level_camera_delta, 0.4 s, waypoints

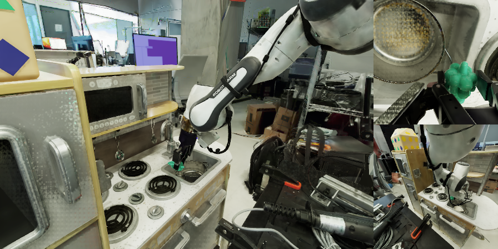R -16 439 664, -24 97 -2, -46 -13 -88, 41. Camera 549, 1 36 93, 100 -3 0

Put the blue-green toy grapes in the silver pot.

R553459522508468492460
